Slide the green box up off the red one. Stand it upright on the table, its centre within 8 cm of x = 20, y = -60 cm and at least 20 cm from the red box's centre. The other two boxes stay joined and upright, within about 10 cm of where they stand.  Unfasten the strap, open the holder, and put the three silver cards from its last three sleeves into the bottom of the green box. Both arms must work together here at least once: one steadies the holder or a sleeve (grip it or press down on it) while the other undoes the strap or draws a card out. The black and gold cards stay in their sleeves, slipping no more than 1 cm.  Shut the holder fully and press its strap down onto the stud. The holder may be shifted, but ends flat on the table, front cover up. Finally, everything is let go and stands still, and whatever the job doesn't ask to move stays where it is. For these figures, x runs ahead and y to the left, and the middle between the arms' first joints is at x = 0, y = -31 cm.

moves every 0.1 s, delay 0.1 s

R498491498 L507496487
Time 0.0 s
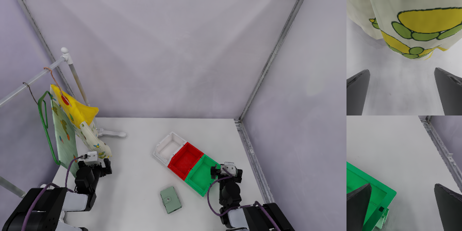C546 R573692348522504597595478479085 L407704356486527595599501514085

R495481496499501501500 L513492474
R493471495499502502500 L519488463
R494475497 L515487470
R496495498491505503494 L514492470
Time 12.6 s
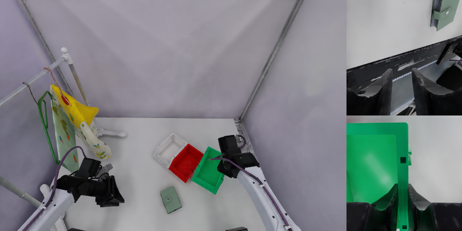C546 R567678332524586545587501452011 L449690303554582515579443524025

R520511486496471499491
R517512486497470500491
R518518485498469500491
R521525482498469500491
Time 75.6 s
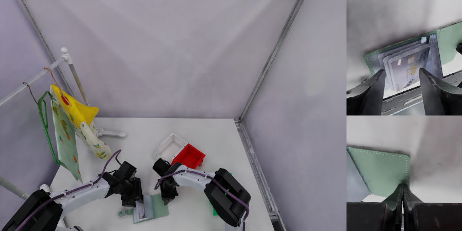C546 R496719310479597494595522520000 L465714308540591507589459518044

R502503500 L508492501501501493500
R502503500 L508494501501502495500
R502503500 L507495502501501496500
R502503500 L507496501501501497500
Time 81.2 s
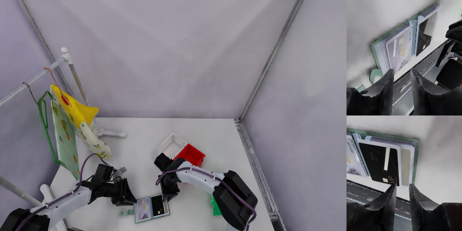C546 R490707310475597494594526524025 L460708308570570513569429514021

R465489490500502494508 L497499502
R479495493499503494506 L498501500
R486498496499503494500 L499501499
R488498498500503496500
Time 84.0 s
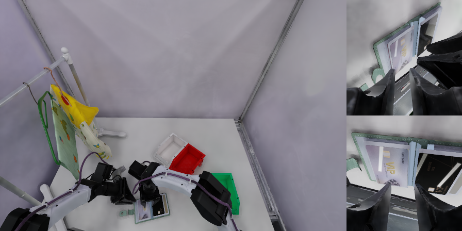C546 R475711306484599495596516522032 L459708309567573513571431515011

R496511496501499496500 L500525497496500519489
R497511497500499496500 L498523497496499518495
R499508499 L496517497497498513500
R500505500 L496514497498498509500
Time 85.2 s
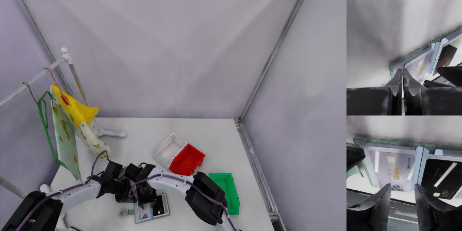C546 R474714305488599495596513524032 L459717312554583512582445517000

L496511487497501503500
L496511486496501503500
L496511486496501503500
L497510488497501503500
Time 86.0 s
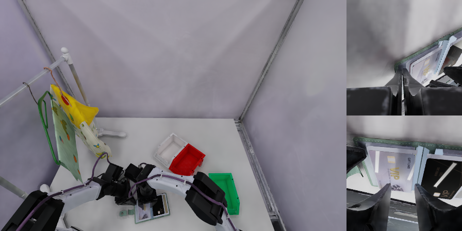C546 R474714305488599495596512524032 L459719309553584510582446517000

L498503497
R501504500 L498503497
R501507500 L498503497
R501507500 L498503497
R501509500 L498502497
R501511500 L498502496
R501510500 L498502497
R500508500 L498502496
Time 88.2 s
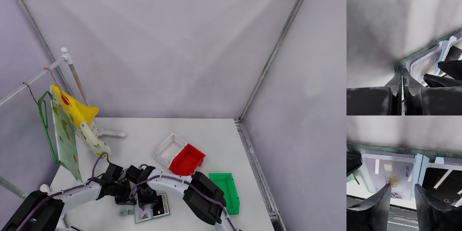C546 R474717304488599495596513524032 L459719309553584510582446517000

L498502496
L498502496
L498502496
L498502496
L498502496
L498502496
R500501500 L498502496
R500502500 L498502497
R500502500 L498502496
R500502500 L498502496
R500502500 L498502496
R500502500 L498502496
R500502500 L498502496
R501502500 L498502496
R500502500 L498502497
L498502496
R499502500 L498502496
R498501499 L498502496
R496501499 L498502496
R495500499 L498502496
R494500499 L498502496
R493499498 L498502496
R491498498 L498502496
R490498498 L498502496
R490497498 L498502496
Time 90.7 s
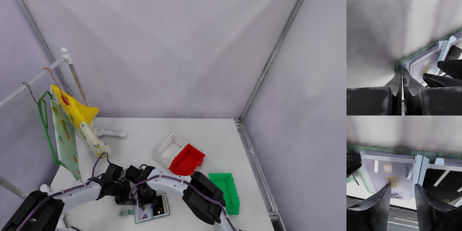C546 R474717304489599495596512524032 L459719309553584510582446517000

R492496498 L498502496
R493496498 L498502496
R494496498 L498502496
R494495499 L498502496
R494495498 L498502496
R494495498 L498502496
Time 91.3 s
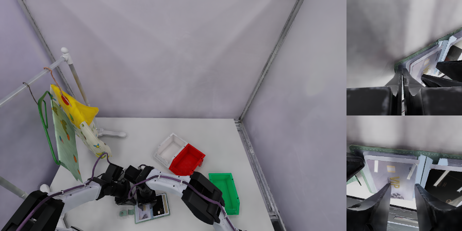C546 R473717304489599495596512524032 L459719309553584510582446517000

R494495499 L498502496
R494495499 L498502496
R495495499 L498502496
R496496500 L498502496
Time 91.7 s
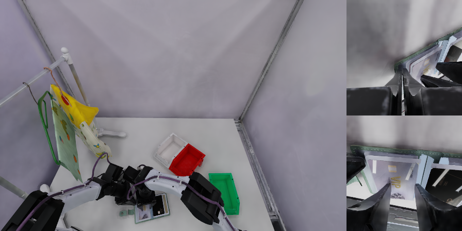C546 R473717304491599496597510524032 L459719309553584510582446517000

R496496500 L498502496
R496496500 L498502496
R496496500 L498502496
R495494499500500501500 L498502496
R494491499501500500500 L498502496
R494488499500500503500 L498502496
R493487499499500506500 L498502496
R493486499498501510500 L498502497
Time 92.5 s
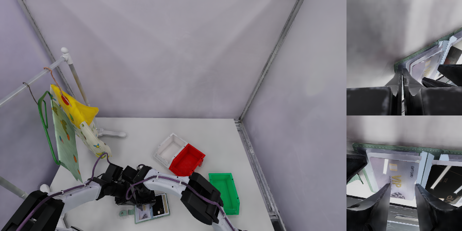C546 R473716304492600496597509524033 L459719309553584510582446517000

R492483499498501513500 L499502496
R492483499498501512500 L499502496
R492482499498500511500 L499502496
R492482500498500510500 L498502497
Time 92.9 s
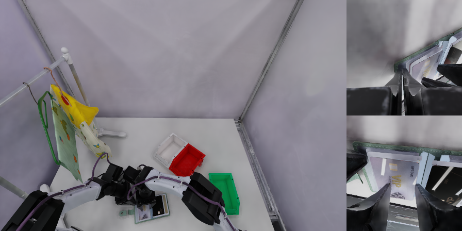C546 R473716304489599496597511523033 L459719309553584510582446517000

R492483500498500509500 L498502497
R492484500498500509500 L498502497
R492484500499500509500 L498502497
R492485500499500509500 L498502497
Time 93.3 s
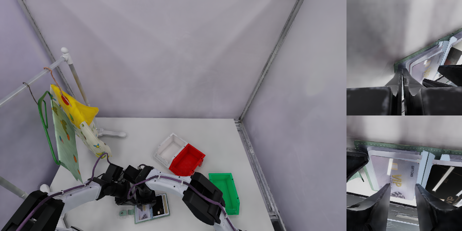C546 R473715304487599495596514523033 L459719309553584510582446517000

R493488500500499507500 L499502497
R494495500500499505500 L498502497
R496502501 L498502497
R497506501 L498502497
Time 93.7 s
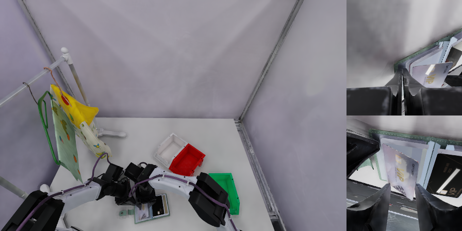C546 R471711303481598494595520523033 L459719309553584510582446517000

R498505502 L498502497
R498505502 L498502497
R498505502 L498502497
R498505502 L498502497
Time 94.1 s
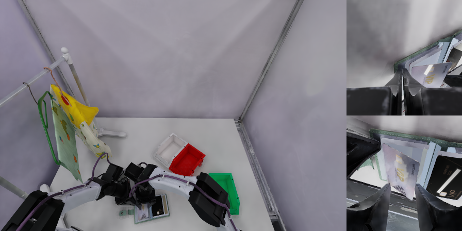C546 R471711303480598493595520523033 L459719309553584510582446517000

R499505502 L498502497
R499505502 L498502497
R499505502 L498502497
R499505502 L498502497
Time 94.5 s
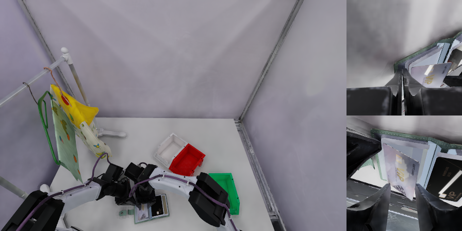C546 R471711303480598493595521523033 L459719309553584510582446517000

R500505502 L498502497
R500505502 L498502497
R500505502499500505500 L498502497
R501505503498500512500 L498502497
R501504503496501519493 L498502497
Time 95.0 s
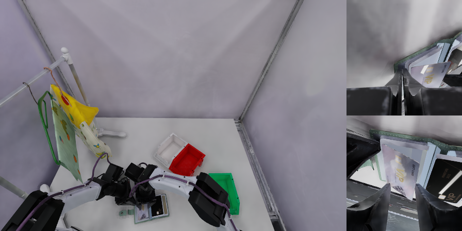C546 R472714303479597492595522523033 L459719309553584510582446517000

R498495502496500524493 L498502497
R497486502496499526489 L498502497
R497486502496499526494 L498502497
R498487503496499525491 L498502497
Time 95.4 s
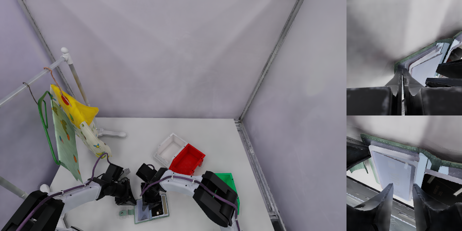C546 R473716303459590488588543519023 L459719309553584510582446517000

R497488502496498525494 L498502497
R498489502497498525492 L498502497
R498490502497498525495 L498502497
R499490502497499525494 L498502497
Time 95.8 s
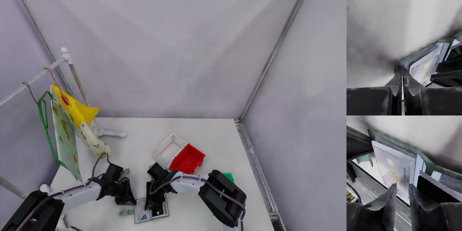C546 R474716303439577483576563515014 L459719309553584510582446517000

R499491503497499525500 L498502497
R501491503496500524500 L498502497
R501492502496500524500 L498502497
R502494502496500516500 L498502497
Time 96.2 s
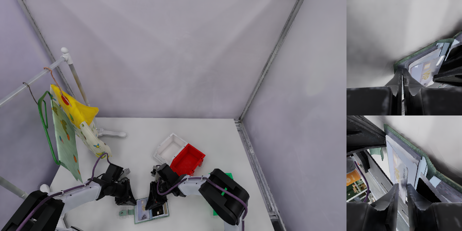C546 R473714303421558481556582515011 L459719309553584510582446517000

R503499502496501508500 L498502498
R503502502496501501500 L498502498
R506506501495502497500 L498502498
R508510501495503494500 L498502498
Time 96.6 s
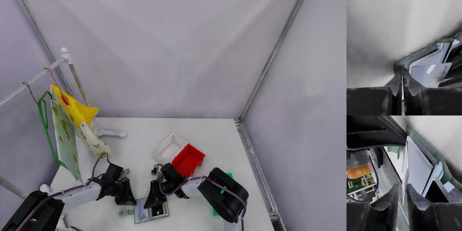C546 R472711304414547479545588517011 L459719309553584510582446517000

R509512501494503493500 L498501498
R509512500495503493500 L498501498
R508511499495503493500 L498502498
R506509498496502494500 L498501498
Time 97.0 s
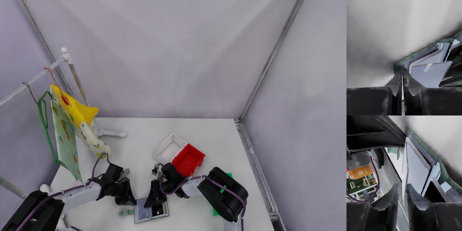C546 R473712305415548479546588514011 L459719309553584510582446517000

R505507498497501495500 L498501499
R504506499498501496500 L498502498
R502504500 L498501499
R500502501 L498501498
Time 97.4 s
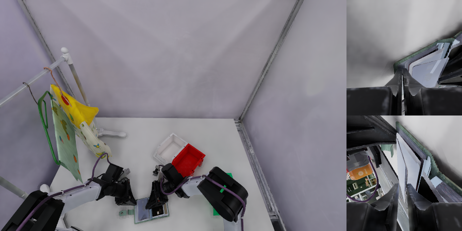C546 R474714304417551478550586510011 L459719309553584510582446517000

L498501498
L499501498
R499498501 L498501499
R499498501 L498501499
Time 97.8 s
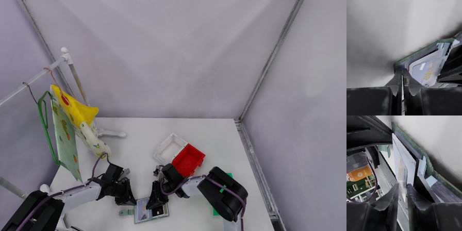C546 R474714304417552479551585510011 L459719309553584510582446517000

R499498501 L498501499
R499498501 L498501499
R499498501 L498502498
R499498501 L498501499
R499498501 L498501499
R499498501 L498502498
R499498501 L499501498
R499498501 L498501499
R499496501 L498502499
R499494501502499502500 L498501499
R499492501 L498501498
R500490501 L498501498
R500490501 L499501499
R499490501 L498501499
R499490500 L498501499
R499490500 L498502498
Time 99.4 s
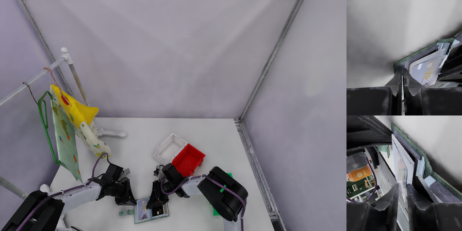C546 R475714304417552479551585510011 L459719309553584510582446517000

R499490500 L498501499
R499490500 L498501499
R499490500 L498501498
R498491500 L498501499
R499494500 L498501499
R499498499 L499501499
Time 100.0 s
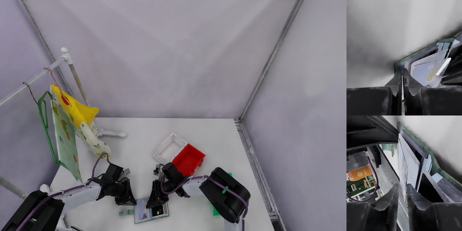C546 R474712304417552479550586512011 L459719309553584510582446517000

L498501498
L498501499
L498501499
R500501499499500500489 L498501499
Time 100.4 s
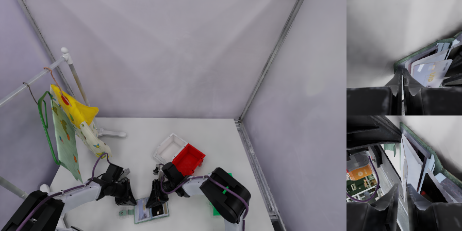C546 R474712304417551479550586512011 L459719309553584510582446517000

R500501499500500500489 L498501498
R500501500500500500495 L498501498
L498502499
L498502499
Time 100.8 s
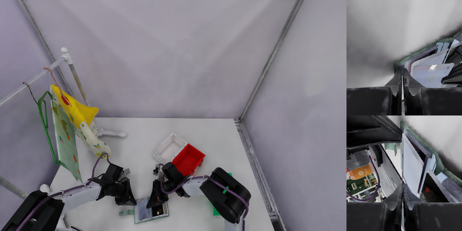C546 R474711304417551479549586512000 L459719309554584510582445517000

L498502499
L498502499
L498502499
L498502499
L498502499
L498502499
L498502499
L498502499
L498502499
R503500501 L498502499
R505498501 L498502499
R506498501 L498502499
R508497502 L498502499
R511495502 L498502499
R511495501 L498502499
R511495498499500497500 L498502499
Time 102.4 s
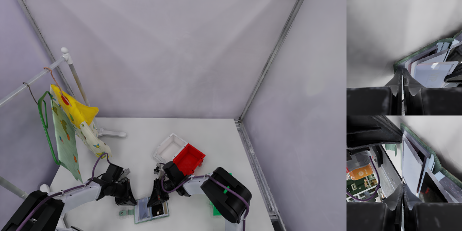C546 R475711306416551480549586513000 L459719309554584510582445517000

R512494496499499496500 L498502499
R511495495498499495500 L498502499
R511494497499500494500 L498502499
R510493499500500494500 L498502499
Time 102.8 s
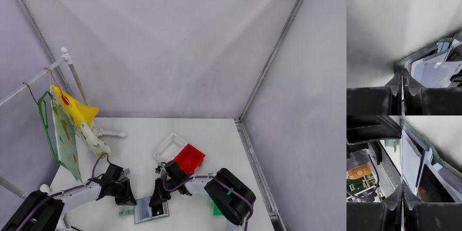C546 R478710305418553479551585513000 L459719309554584510582445517000

R508493501500500494500 L498502499
R506494502500500496500 L498502499
R504496501 L498502499
R504497500 L498502499
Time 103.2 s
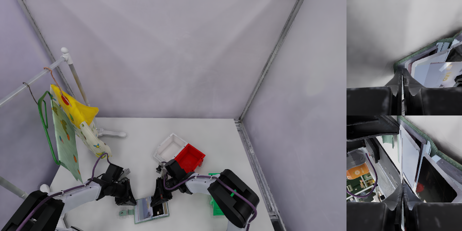C546 R479709305420556479554583513000 L459719309554584510582445517000

R503496500 L498502499
R502496501 L498502499
R501496501 L498502499
R500496501 L498502499
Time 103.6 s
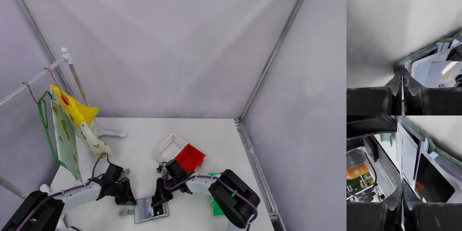C546 R480708305421557479556582513000 L459719309554584510582445517000

R500498501 L498502499
L498502499
L498502499
L498502499
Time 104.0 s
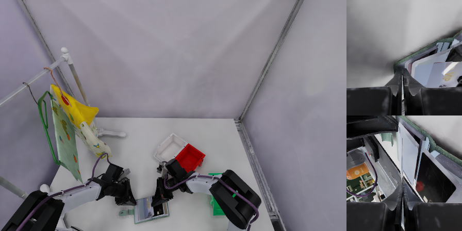C546 R480708305421557479556582513000 L459719309554584510582445517000

L498502499
R508492502502500495500 L498502499
R517484504503500490500 L498502499
R528473506504500485500 L498502499
R535466506504500482500 L498502499
R545462504503500478500 L498502499
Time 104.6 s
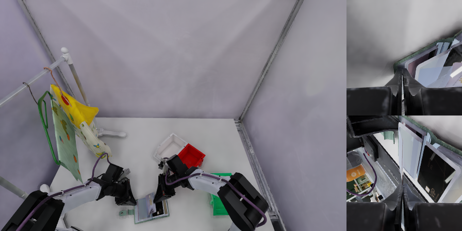C546 R486697310427566485564575517000 L459719309554584510582445517000

R552458501502499476500 L498501499
R559472497498500477500 L498501499
R563487493495502480500 L498501499
R562499489492502483500 L498502499
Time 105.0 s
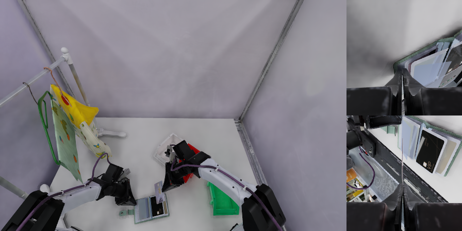C546 R497684315435575492573565521000 L459719309554584510582445517000

R545506487492501487500 L498502499
R540502490494500491500 L498502499
R539499494496500493500 L498501499
R546495498497502494500 L498502499
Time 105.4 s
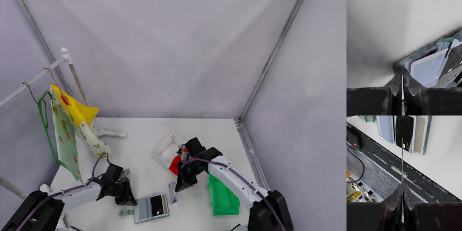C546 R512683315442581491580559515000 L459719309554584510582445517000

R538496498498501494500 L498502499
R538497496497500494500 L498501499
R539498495497500494500 L498501499
R546498497496501494500 L498502499
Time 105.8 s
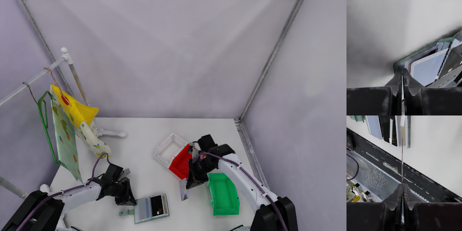C546 R522681317444583494582556514000 L459719309554584510582445517000

R537499497496501495500 L498502499
R536499495496500495500 L498502499
R537501494496499496500 L498501499
R544501496495501496500 L498502499
